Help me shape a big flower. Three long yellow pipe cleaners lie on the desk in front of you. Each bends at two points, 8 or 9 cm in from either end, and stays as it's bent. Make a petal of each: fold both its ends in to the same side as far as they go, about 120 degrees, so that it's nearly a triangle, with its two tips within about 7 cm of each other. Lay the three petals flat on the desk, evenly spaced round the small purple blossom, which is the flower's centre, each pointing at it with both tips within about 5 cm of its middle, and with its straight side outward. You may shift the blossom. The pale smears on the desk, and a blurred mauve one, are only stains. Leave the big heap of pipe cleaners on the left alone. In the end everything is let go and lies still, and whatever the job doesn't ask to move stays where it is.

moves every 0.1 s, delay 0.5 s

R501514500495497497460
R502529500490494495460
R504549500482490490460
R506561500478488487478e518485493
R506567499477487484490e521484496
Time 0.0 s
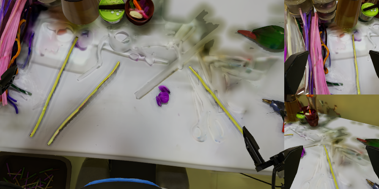C583 R570646256462528588592503539082e558653191 L435651286530559575593498464082e430644220

R505567499478487484500
R504558500482489487500
R505550499484491487500
R504535499489493490500
R504525499492495492500
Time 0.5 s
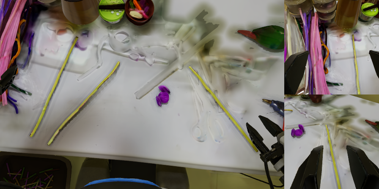C583 R572666256456554571586502551029e562650190 L435651286530559575593498464082e430644220

R503512500496498495500
R503504501499499497500e505496501
R503499502e505496499
R502498503
R500498502
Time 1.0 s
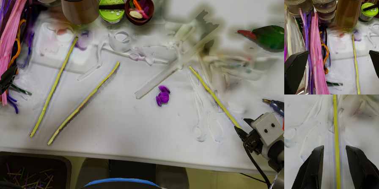C583 R573687255458575551579503561028e566648193 L435651286530559575593498464082e430644220

R501497502
R501497502
R501497502
R501498501
hold
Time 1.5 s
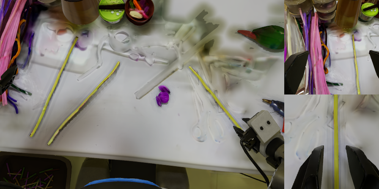C583 R573688255459577549578501562028e568648194 L435651286530559575593498464082e430644220

hold
hold
hold
R498509504
R496518508
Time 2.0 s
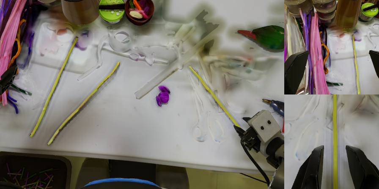C583 R573687256460577550578501562028e567648194 L435651286530559575593498464082e430644220

R496526506
R496527504
R498523500
R498519499
R498512499
R498507499
R498504499
R498503499
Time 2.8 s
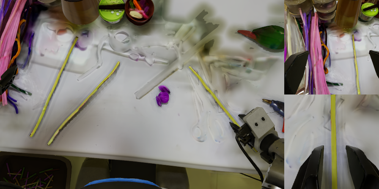C583 R572695258460576551579501562028e567650196 L435651286530559575593498464082e430644220

R498503500
R498503500
R498502500
hold
hold
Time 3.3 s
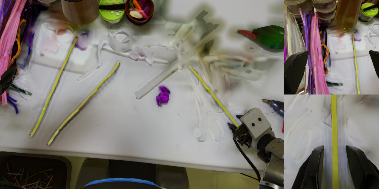C583 R573697258460577550579501562028e566650197 L435651286530559575593498464082e430644220

hold
hold
R500500500500500500471 L500500500500500500478
R500500500500500500471 L500500500500500500478
R500500500500500500485 L500500500500500500487
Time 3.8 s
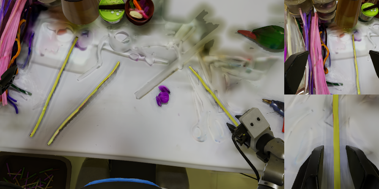C583 R572698257460577549578501562028e566651197 L435651286530559575593498464082e430644220

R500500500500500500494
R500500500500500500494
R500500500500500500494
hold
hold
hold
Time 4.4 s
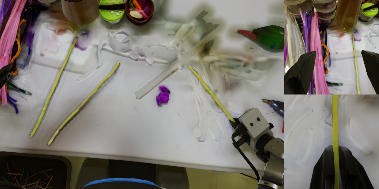C583 R572698257460577549578501562006e566650197 L435651286530559575593498464061e430644220

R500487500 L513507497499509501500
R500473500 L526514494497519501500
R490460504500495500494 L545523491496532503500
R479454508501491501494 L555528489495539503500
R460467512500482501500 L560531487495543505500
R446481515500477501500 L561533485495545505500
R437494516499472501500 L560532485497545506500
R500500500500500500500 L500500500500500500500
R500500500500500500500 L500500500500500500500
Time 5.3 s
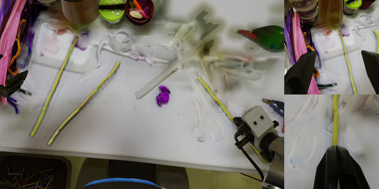C583 R571690258459578548576500565001e567649197 L445656284546562563582498443061e430644219

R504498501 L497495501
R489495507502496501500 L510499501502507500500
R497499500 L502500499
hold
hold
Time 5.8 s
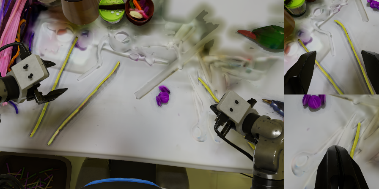C583 R558684262450577539563501578000e570649203 L460666280563568538554497416061e431644222

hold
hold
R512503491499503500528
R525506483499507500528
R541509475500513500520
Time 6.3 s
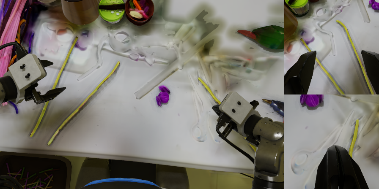C583 R555682264448576539560499580000e570649201 L463666280565567535548498412061e431644221

R549509472501516501500
R548508473501516501500
R543507476501514501500
R531505483501510501500
R523504486501508500500e503492493
R513502492501504500500e503493495
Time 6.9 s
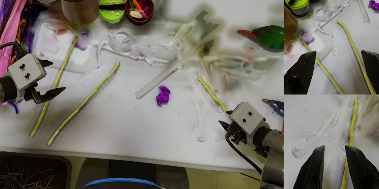C583 R566686256454577543569501572027e569647195 L463665280566567535548498412061e431644221

R507500497
hold
hold
hold
hold
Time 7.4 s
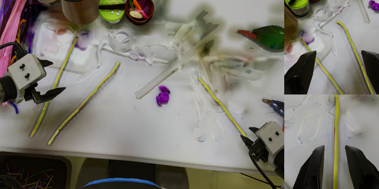C583 R579688248460577549578501562027e568645190 L463665280566567535548499412061e431644221

hold
hold
hold
R500502500
R499503501
R499505501
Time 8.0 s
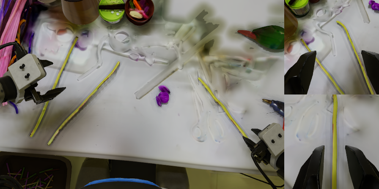C583 R579688248459576550578501562027e569644190 L463665280566567535548499412061e431644221

R498506501
R498507501
R497507501
R497507500
R497507500
R498507501
R498508501
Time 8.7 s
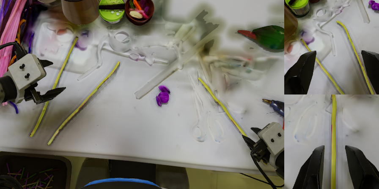C583 R579689249459576551579501562027e569644190 L463665280566567535548499412061e431644221

R498508500
R497507500
R498507500
R498508500
R498508500
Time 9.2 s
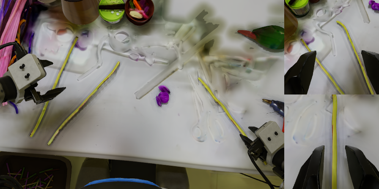C583 R578691250459576551579501562027e568645191 L463665280566567535548499412061e431644221

R498507499
R498507499
R498507499
R498508499
R499507499
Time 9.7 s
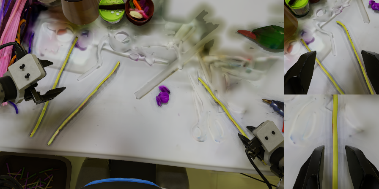C583 R578693250460576551579501561027e568646192 L463665280566567535548499412061e431644221

R499507499
R499507499
R498506499
R498506498
R498505498
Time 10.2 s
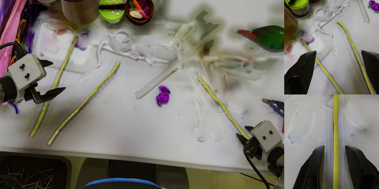C583 R578695250460576551579501561027e568647193 L463665280566567535548499412061e431644221

R498505499
R498505499
R498505499
R498505499
R498504499
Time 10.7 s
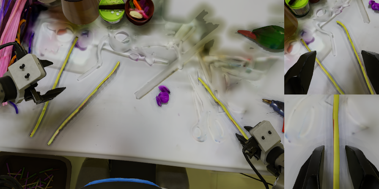C583 R578697250460576551579501561027e568647193 L463665280566567535548499412061e431644221

R498504499
R498504499
R498504499
R498504499
R498504498
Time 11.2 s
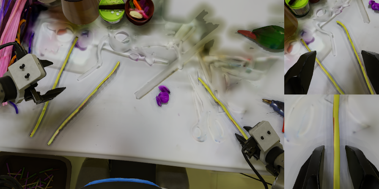C583 R578698250460576551579501561027e567648194 L463665280566567535548499412061e431644221

R500500500500500500500
hold
hold
hold
R500500500500500500473
